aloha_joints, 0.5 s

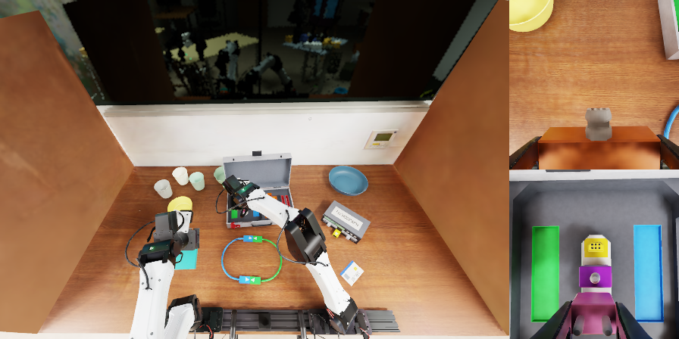R joints 43 132 116 -50 17 36, 429 91 98, 47 5 -88, 7 -100 -2, 24. L joints 12 51 46 -50 6 9, 239 284 173, 57 1 -82, 2 -100 0, 64. Camera -75 20 878, 68 2 -74, 1 -100 -2
[0.214, 0.882, 0.798, -0.876, 0.107, 0.163, 0.68, 0.757, 2.303, 2.017, -0.870, 0.303, 0.620, 0.25]

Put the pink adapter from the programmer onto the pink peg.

[0.214, 0.882, 0.798, -0.876, 0.107, 0.163, 0.24, 0.761, 2.307, 1.982, -0.852, 0.302, 0.624, 0.00]
